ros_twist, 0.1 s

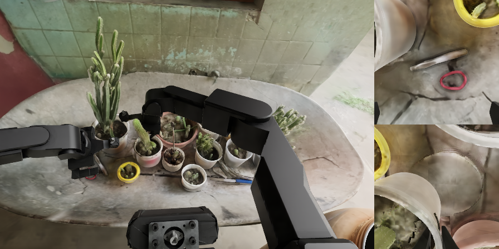R 490 67 124, -10 17 -98, 99 0 -10, 9. L 391 243 157, 32 2 -95, -93 -19 -32, 99. Camera 46 8 720, 64 -12 -76, -9 -99 8

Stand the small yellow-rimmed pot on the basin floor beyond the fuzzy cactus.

right_twist: {linear: {x: -0.228, y: -0.085, z: 0.141}, angular: {x: 0.09, y: 0.07, z: 0.00}}
right_gripper: {position: 0.000}
left_twist: {linear: {x: 0.009, y: -0.010, z: 0.006}, angular: {x: 0.00, y: 0.00, z: 0.00}}
left_gripper: {position: 0.099}
